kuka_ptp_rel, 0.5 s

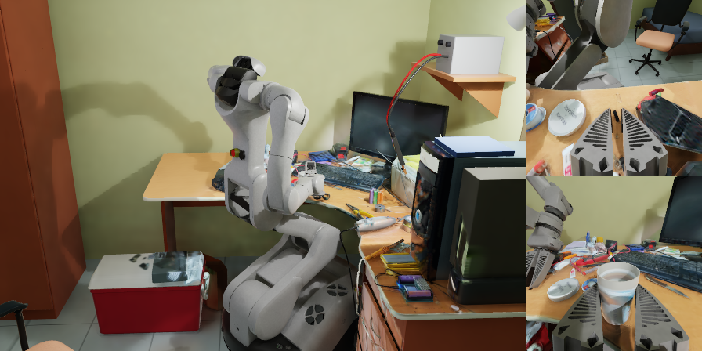R joints -110 -13 -22 -117 -8 -17 30, 151 121 52, 55 76 -34, 81 -59 0, 78. L joints -10 66 153 -71 -20 -63 -51, -28 324 18, -42 -50 -75, -76 65 -1, 22. Base. Camera -1289 -1385 848, 58 74 -34, 78 -62 0

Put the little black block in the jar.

R: GRIP(37.6)
L: PTP_REL {A1 -0.83, A2 0.61, A3 0.20, A4 -1.00, A5 0.29, A6 0.74, A7 -0.03}
L: GRIP(5.2)
SET_base({forward 0.0, left 0.0, turn_left 0.05})
